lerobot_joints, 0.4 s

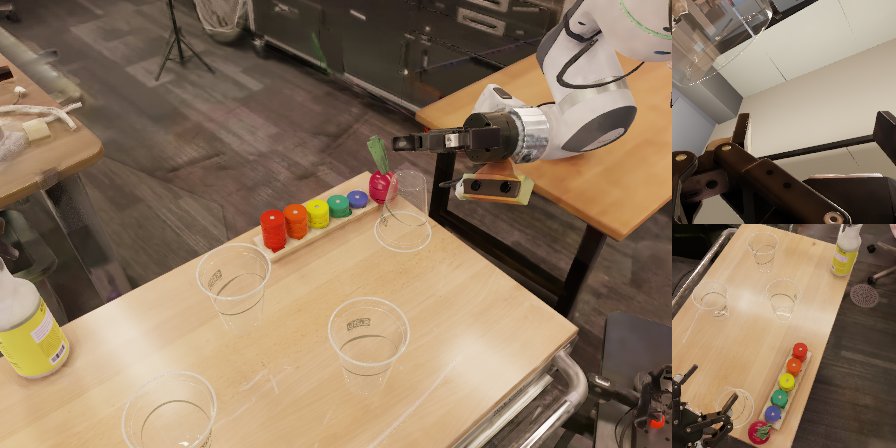R joints -17 41 -34 -117 104 60 -114, 553 -196 186, 66 73 18, -68 48 55, 86. Camera 378 400 620, 31 -65 -69, -90 -43 0
{"j1.pos": -16.9, "j2.pos": 40.9, "j3.pos": -34.2, "j4.pos": -117.0, "j5.pos": 103.8, "j6.pos": 60.1, "j7.pos": -114.4, "grip.pos": 99}

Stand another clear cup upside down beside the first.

{"j1.pos": -8.0, "j2.pos": 20.2, "j3.pos": -38.3, "j4.pos": -138.0, "j5.pos": 99.0, "j6.pos": 76.4, "j7.pos": -74.9, "grip.pos": 100}
